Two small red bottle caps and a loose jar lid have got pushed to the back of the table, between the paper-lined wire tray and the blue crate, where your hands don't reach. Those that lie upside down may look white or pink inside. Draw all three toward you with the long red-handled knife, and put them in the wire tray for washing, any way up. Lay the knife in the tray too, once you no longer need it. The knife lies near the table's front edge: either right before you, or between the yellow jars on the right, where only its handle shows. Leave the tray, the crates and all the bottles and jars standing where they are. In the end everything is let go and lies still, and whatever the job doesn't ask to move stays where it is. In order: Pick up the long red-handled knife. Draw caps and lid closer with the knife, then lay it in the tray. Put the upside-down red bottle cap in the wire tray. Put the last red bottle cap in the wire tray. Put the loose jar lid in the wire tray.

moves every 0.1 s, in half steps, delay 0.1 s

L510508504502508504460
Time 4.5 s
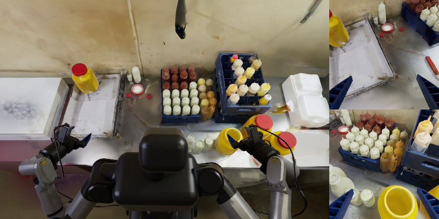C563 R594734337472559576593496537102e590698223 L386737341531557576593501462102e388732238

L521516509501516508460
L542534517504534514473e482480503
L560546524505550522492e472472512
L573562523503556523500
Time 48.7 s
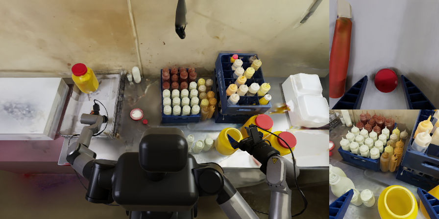C563 R594734337472559576593496537102e590698223 L378828397489591541597500525053e390738309

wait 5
L502484499
L502466499
L496424502
L497392499
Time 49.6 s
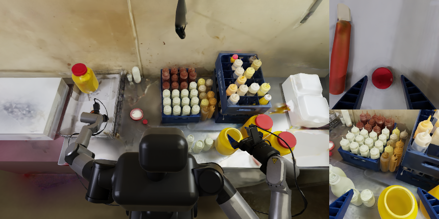C563 R594734337472559576593496537102e590698223 L379823397490591540597500525053e388736308

L512376503503504501505
L527380497500506500505
L561402491500510500500
L592420492503514501500e492488497
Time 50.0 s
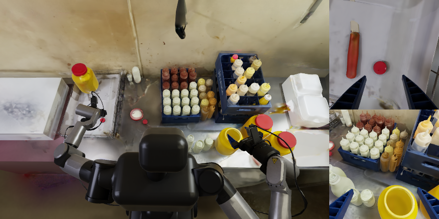C563 R594734337472559576593496537102e590698223 L384800397491591540597500523057e380728305

L619450489503518501500e508504508
L630470489502518499500
L637496485500516500500
L639508489500512500500
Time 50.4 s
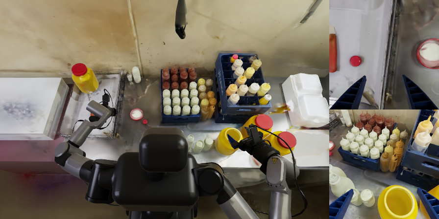C563 R594734337472559576593496537102e590698223 L408790394495591542599500512057e382728308

L642518488500512500500
L643520489502512499500e558526545
L642524488500512500500e566526544
L637522490501512502500
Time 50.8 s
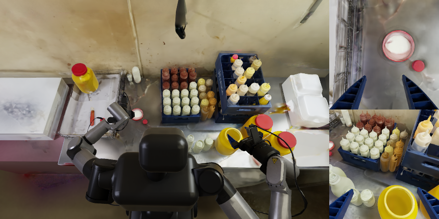C563 R594734337472559576593496537102e590698223 L437794391498591542600500504057e393735315

L612544494500508500500
L584566497
L545588498
L525596502
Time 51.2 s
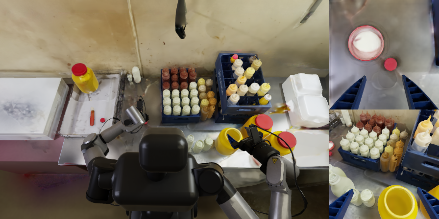C563 R594734337472559576593496537102e590698223 L458804391501591542600500499057e407742320

L503576501e532538473
L501550497e525532476
L500522500
L496508500
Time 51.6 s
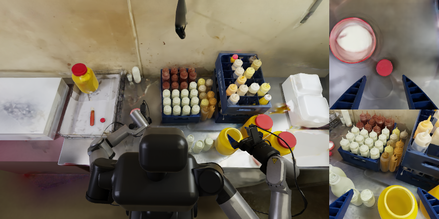C563 R594734337472559576593496537102e590698223 L461817391500591542600500499057e414747317

hold
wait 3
L498516505
L499528509
L501548513
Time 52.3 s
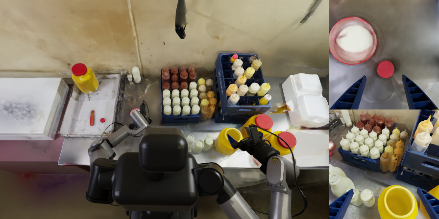C563 R594734337472559576593496537102e590698223 L460820392500591542600500500057e415748317

L503562516
L500554511e530514494
L502538504e523512493
L503518501499500498460
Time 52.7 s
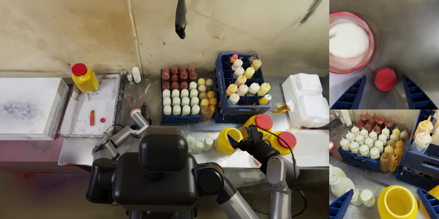C563 R594734337472559576593496537102e590698223 L460830395500591542600500499057e420750317

L501506497500502500460
L502500499500502500460
L500500500500500500464
L500500500500500500464
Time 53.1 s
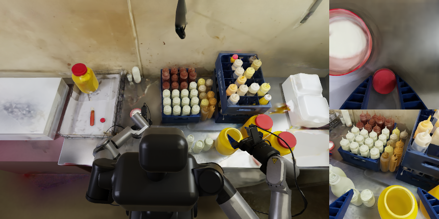C563 R594734337472559576593496537102e590698223 L460831394501591542600500499037e420750316

L500500500500500500464
L498484496
L496468495
L493440490
L492420486
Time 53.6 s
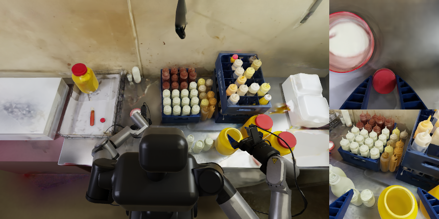C563 R594734337472559576593496537102e590698223 L459827393500591542600500498037e418750316

L494432492
L496454495
L498478496
L499494498
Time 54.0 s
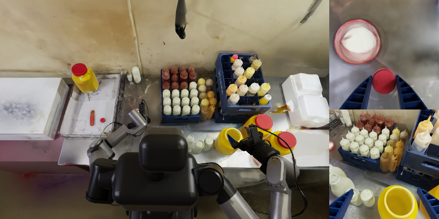C563 R594734337472559576593496537102e590698223 L458815392500591542600500498037e413748316

hold
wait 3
L488488498
L475476498
L443450498500498500490
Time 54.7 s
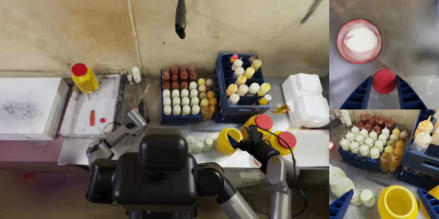C563 R594734337472559576593496537102e590698223 L457813391501591542600500499037e410747316

L420430497
L399418497503496501490
L394418495
L380442494500496500490
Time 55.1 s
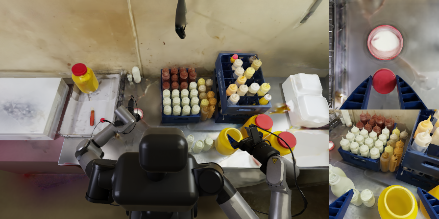C563 R594734337472559576593496537102e590698223 L440799390500591542600500500037e397741312

L370464494e415438462
L361486489501494502490e417434453
L355494492501494502490
L356502489498494501490
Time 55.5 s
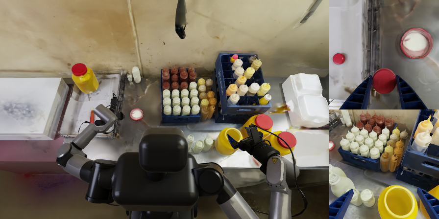C563 R594734337472559576593496537102e590698223 L414792389500590543600499503037e381729304

L352502489499492503490
L367514489499494503490
L379526490
L414558493500496500490
